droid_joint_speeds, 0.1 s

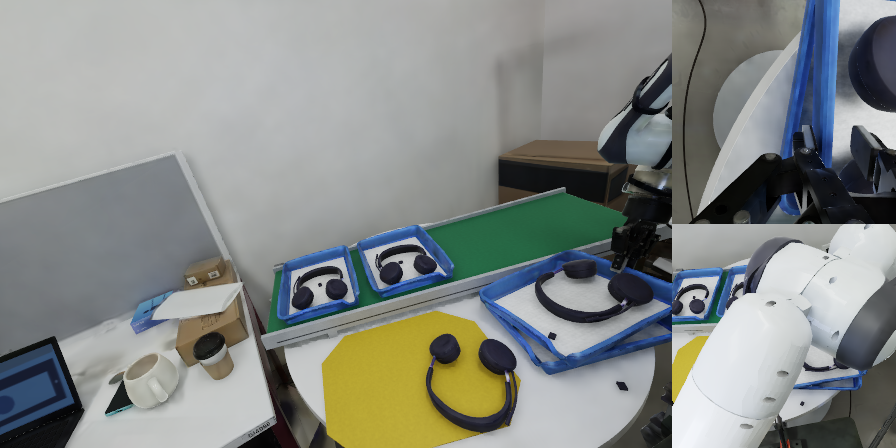R joints -53 52 8 -90 10 120 -54, 447 -376 82, -6 45 -89, 0 89 45, 33. Camera 58 315 599, 90 -17 -40, -28 -93 -24

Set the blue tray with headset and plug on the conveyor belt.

[0.01, 0.02, 0.00, -0.01, 0.00, 0.03, -0.01, 0.64]
